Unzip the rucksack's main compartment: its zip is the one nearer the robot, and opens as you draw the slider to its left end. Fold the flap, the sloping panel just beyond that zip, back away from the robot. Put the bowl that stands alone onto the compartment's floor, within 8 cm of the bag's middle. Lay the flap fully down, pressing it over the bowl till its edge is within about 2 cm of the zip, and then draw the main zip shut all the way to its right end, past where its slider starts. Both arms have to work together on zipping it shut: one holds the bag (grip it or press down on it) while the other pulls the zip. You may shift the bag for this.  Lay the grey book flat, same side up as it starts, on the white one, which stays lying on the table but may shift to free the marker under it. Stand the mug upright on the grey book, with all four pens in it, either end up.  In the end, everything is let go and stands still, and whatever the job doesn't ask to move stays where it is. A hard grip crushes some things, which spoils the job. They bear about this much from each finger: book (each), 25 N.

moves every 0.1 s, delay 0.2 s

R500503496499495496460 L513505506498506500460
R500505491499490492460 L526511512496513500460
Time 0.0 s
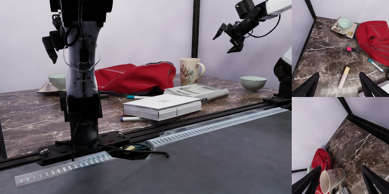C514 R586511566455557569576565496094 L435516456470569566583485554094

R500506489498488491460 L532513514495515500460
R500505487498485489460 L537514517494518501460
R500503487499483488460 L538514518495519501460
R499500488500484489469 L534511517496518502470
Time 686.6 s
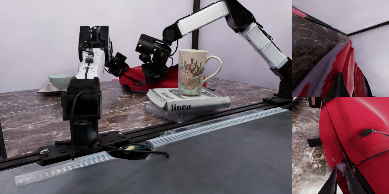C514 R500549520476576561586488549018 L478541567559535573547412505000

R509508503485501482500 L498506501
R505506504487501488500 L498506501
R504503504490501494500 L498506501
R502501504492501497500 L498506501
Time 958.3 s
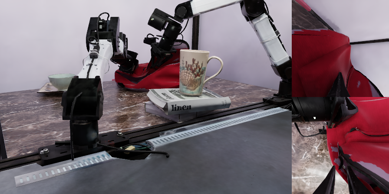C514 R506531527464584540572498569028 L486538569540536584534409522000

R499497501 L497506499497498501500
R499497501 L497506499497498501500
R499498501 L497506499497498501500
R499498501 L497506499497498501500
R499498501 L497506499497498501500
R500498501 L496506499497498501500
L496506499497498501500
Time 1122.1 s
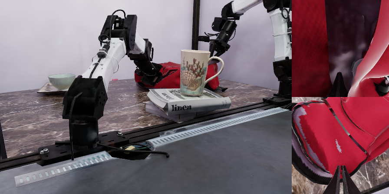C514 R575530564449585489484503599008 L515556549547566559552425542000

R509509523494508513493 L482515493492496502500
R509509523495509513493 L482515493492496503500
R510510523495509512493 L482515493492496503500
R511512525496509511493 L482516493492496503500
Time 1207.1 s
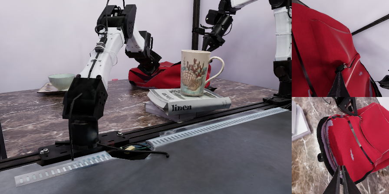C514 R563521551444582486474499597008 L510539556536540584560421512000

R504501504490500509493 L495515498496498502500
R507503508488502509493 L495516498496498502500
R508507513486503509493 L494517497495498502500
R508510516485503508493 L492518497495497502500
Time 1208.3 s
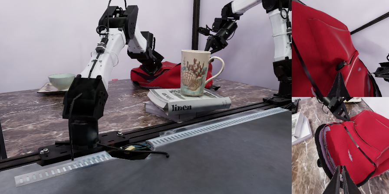C514 R568523560432570477475507597009 L513538556537538584559420510000

R506515510488506504492 L486516498495496503500
R506518507487505504492 L486506502499497502500
R505519504486505503492 L488497503501497501500
R504517503487504503492 L489496503501497501500
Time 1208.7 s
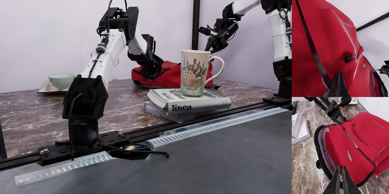C514 R569523563429568479477506597009 L512544554537544582560422515000

R504517501487504502492 L489496503501497501500
R504516500488504501492 L489496503501497501500
R503516499488504501492 L490496503501497501500
R503516499488504501492 L490496503501497501500
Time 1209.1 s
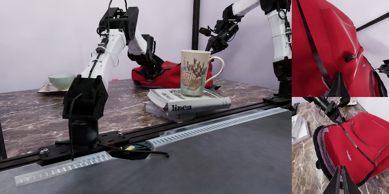C514 R569523564429567479477506597009 L512544554537544582560422515000

R503516499488504501492 L490496503501497501500
R503516499488504501492 L490496503501497501500
R503515497491503499492 L490496503501497501500
R504514495496500496493 L490496503501497501500
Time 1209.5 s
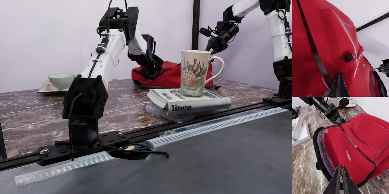C514 R569524565425562477480512597008 L512544554537544582560422515000

R504513494499498494494 L490496503501497501500
R504513494499498494494 L490496503501497501500
R504513494500498494494 L490496503501497501500
R504513495500498494494 L490496503501497501500
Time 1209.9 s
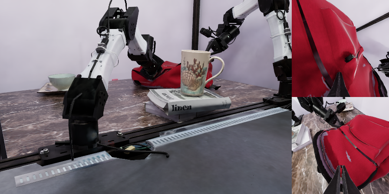C514 R569524566423559477482515597007 L512544554537544582560422515000

R504512496500498495494 L490496503501497501500
R504512496500498495494 L490496503501497501500
R505512497500498495494 L490496503501497501500
R504511497500498495494 L490496503501497501500
R504510496500498495494 L490496503501497501500
R504511496500498495494 L490496503501497501500
R504510496500498495494 L490496503501497501500
R504510496500499495494 L490496503501497501500
R504510496500499495494 L490496503501497501500
R504510496500499495494 L490496503501497501500
R504510496499498495494 L490496503501497501500
R504509495499498495494 L490496503501497501500
R504509495499498495494 L490496503501497501500
R504509495499498495494 L490496503501497501500
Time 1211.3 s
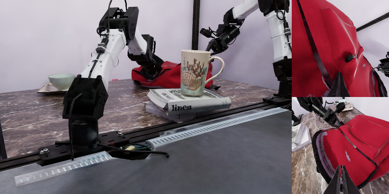C514 R569524566423559477482514597007 L512544554537544582560422515000

R502507497499499496494 L487503490495494498500
R501505498499499498494 L483509476488490495500
R501504499 L483508476488489495500
R501503500500500499494 L488504481484490490500
R501501501 L499475499491491483500
R500500500500500500494 L500500500500500500500
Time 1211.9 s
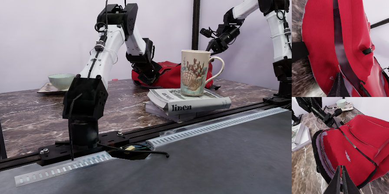C514 R569524566423559477482514597007 L506554546529557577559426533000

L500500500500500500500
L507495502505504502500
L509495502504504500500
L509494502504503500500
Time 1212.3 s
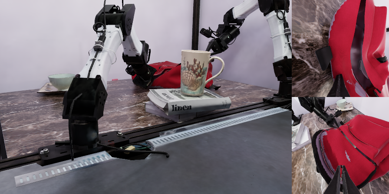C514 R569524566423559477482514597007 L501557545525562575556428541000

L509486502502501492500
L509477503501499485500
L509469504500497478500
L512460504499497473500
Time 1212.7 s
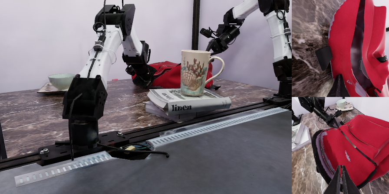C514 R569524566423559477482514597007 L501557545525562575555427542000

L515456508499497475500
L518451513498498479500
L518451514501500485500
L519452515506502488500
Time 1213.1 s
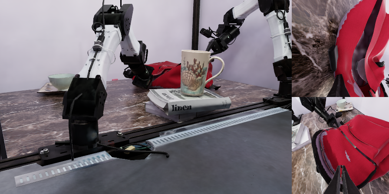C514 R569524566423559477482514597007 L501557544530564570539424553000

L520452516511503490500
L520451517513504491500
L519451518514505491500
L519450518514505491500
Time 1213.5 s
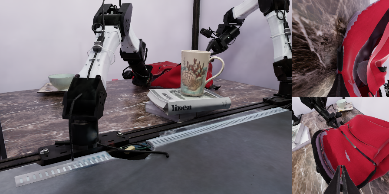C514 R569524566423560477482514597007 L500557544530568567535427559000

L518452518514505492500
L516453518515504493500
L512457518515502495500
L508462517514501497500
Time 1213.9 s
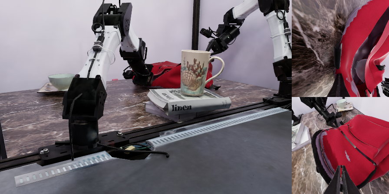C514 R569524566423560477482514597007 L503555544535567565533426558000

L506465516513500498500
L504467515512499499500
L501473511510499499500
L499479508507499500500
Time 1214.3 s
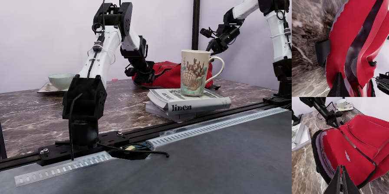C514 R569524566423560477482514597007 L505550546538562569532421553000

L497486505505499500500
L497495502
L497503500
L497507499
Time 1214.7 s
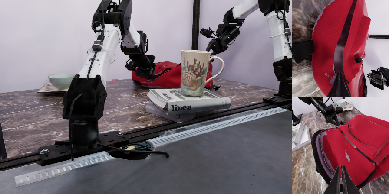C514 R569524566423560477482514597007 L506544548539556573531417547000

L497508498
L497508498
L497508498
L497508498
L497508498
L498508498
L498507498
L498511498497500501500
L497513499496499501500
L498515499495500501500
L498517500494500501500
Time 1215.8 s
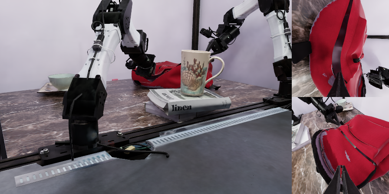C514 R569524566423560477482514597007 L506544548538556573531418548000

L498518501494500501500
L498518503494500501500
L498520503495500501500
L498521502495500501500
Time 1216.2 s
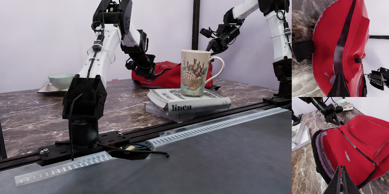C514 R569524566423560477482514597007 L505544548538559572531419550000

L498519501496500500500
L498516501497500500500
L498514502
L498513502
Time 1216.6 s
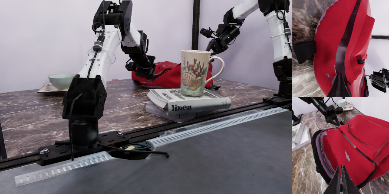C514 R569524566423560477482514597007 L505546548537560570532420551000

L498512502
L498508502
L498503501
L500498501
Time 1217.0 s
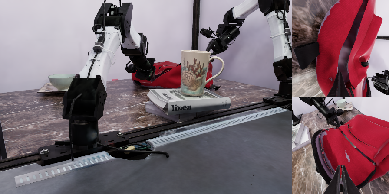C514 R569524566423560477482514597007 L505550548537562569532422553000

L501497500
L501497500
L501498500
L501498500
L501498500
L501498500
L501498500
L501498500
L501498500
L505498504
L509499508502500499500
L511502511
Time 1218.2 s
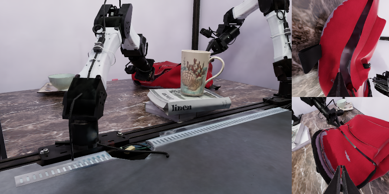C514 R569524566423560477482514597007 L504550549537562569532422553000

L511513509
L511520507
L512522505497500500500
L514520504496500501500
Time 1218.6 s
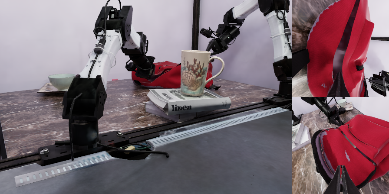C514 R569524566423560477482514597007 L505548553537559572531419550000

L515518504497500501500
L514520503497500501500
L512522500496499500500
L508520498496499500500
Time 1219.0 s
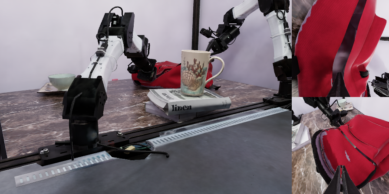C514 R569524566423560477482514597007 L508551556538559571532419550000

L506519497496499500500
L506517497
L506516498
L506517498
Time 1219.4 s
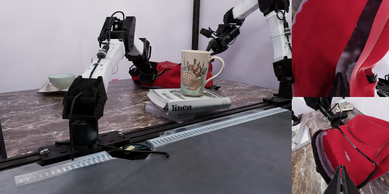C514 R569524566423560477482514597007 L509554556538560570532420551000

L506519498
L506520498
L506520498
L505519497
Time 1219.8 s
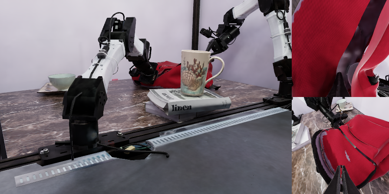C514 R569524566423560477482514597007 L509555557538560570532420551000

L505519496497499501500
L505519496497499501500
L504519496497499501500
L504518496497499501500
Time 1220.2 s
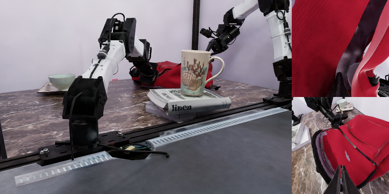C514 R569524566423560477482514597007 L509555557538559571532420550000

L501517495496498501500
L498515495496498501500
L497515495496499501500
L496514495496499501500
